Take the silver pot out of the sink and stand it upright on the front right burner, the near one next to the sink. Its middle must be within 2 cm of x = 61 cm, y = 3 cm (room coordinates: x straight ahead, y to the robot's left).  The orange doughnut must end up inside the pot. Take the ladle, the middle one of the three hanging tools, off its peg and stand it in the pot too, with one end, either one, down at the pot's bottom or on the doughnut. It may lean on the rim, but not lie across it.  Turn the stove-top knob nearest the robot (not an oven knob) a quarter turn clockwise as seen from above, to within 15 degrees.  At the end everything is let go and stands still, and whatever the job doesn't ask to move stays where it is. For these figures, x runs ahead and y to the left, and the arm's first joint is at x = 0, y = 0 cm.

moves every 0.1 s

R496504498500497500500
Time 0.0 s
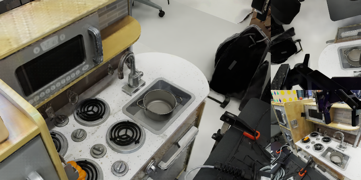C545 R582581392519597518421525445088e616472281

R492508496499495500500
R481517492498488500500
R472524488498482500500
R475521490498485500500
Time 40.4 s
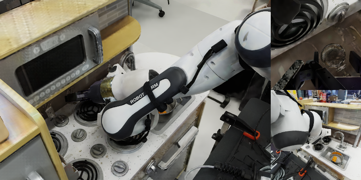C545 R443668407421552532441450436059e569577349

R497505501
R498504501
R499503500
R499502500
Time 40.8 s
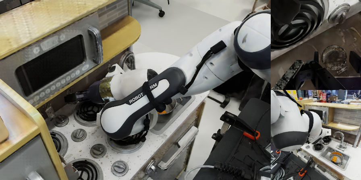C545 R443669407421553532441451436059e568578348

hold
R500500500500500500460
R501500500500500500460
R501499500500500500460
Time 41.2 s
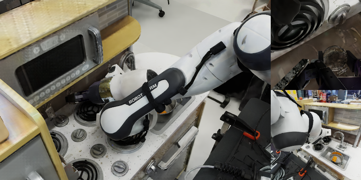C545 R443670407421553532441450436045e568578348

R501499500500500500460
R501500500500500500460
R501500500500500500460
R501500500500500500460
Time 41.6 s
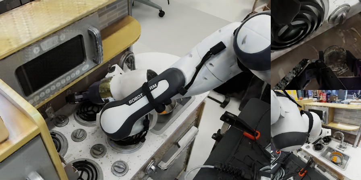C545 R443670407421553532441450436043e568578348

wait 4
R500497501
R500494501
R500495501
R500495501
R500495501
R500495501
R500495501
R500495501
R500496500
R501498498
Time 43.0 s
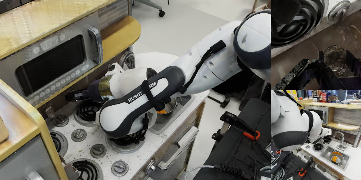C545 R442668408421553532441450437043e568578348

R501500497
R501501497
R502501498
R502501499
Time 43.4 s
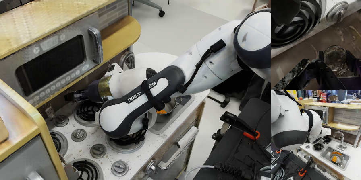C545 R442668407421553532441450437043e568577348

R502500500
R502500501
R502500501
hold
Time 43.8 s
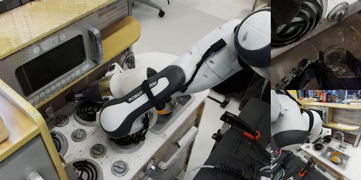C545 R443668407422553531441450436043e568577349

hold
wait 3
R498496500
R497494500
R497492500
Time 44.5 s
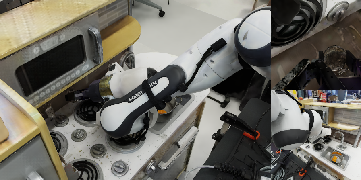C545 R443668407421553532441450436043e568576349

R498491499
R498492499
R499494498
R500496497
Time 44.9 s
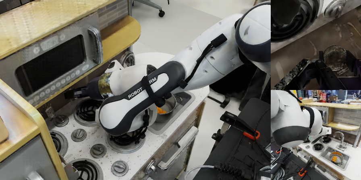C545 R442665407421553532441451436043e568574350

R501498497
R503500495
R505500494
R508500494
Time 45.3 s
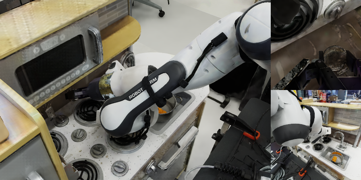C545 R443665406421553532441451436043e569573350

R510499494
R511498494
R511498495
R508497495
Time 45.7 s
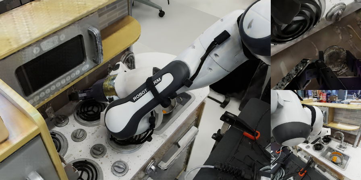C545 R447665405422553532441451436043e570571352

R507497495
R506497494
R505497494
R504498494
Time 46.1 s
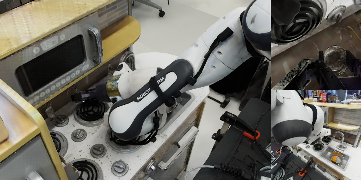C545 R449665404422553532441451436043e571570353

R503498495e498492500
R501498496e497493500
R499497496
R495495495
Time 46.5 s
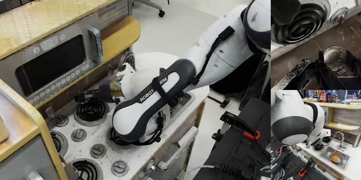C545 R452666404422554533439451437043e572568353

R493495494
R492495494
R492496494
R493497496
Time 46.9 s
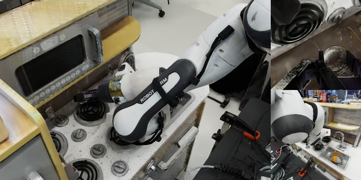C545 R451665403422554532440451437043e572568353

R495498498
R497499500
R499500502
R499500503
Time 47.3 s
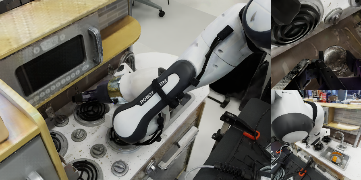C545 R450665402421553531441450436043e571567353

R499500503
R499500502
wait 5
R500502501
R500502501
R500502500
R500502500
R500502500
R500502500
